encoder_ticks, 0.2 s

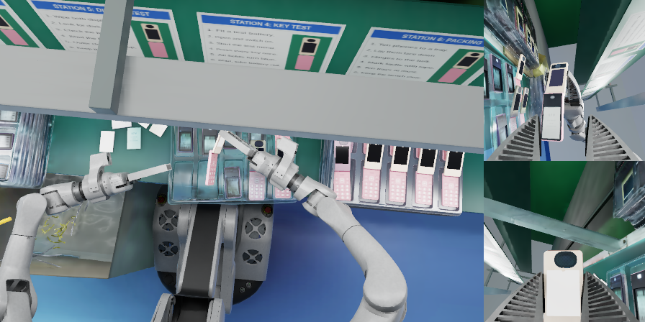R joints 4 -63 -131 -94 145 -8 41, 596 -65 192, 51 85 -12, 18 -24 -95, 51. L joints 82 51 8 -84 -102 62 -41, 477 110 193, 35 -94 3, -17 -3 99, 62. Camera 346 -137 1328, 15 2 -99, 9 -100 0
2092,1334,555,977,3694,1957,2520,51,2986,2627,2144,1093,889,2752,1581,62

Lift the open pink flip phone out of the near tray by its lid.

2039,1367,573,1048,3723,1934,2620,43,2876,2592,2226,1152,961,2788,1526,62
